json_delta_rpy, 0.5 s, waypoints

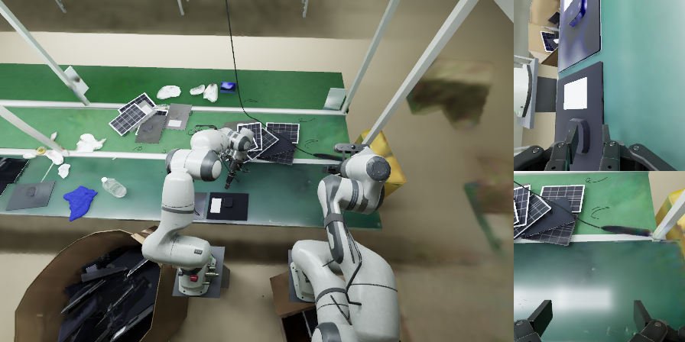R 347 -347 409, 47 -1 -88, -1 -100 0, 88. L 419 175 44, -73 34 -59, 63 0 -77, 30. Camera -132 -33 1265, 47 3 -88, 5 -100 -1

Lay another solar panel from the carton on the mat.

{"left": {"position": {"x": 22.0, "y": -0.3, "z": 48.2}, "rotation": {"roll": -0.2, "pitch": -4.8, "yaw": 0.4}, "grip": 0.46}}
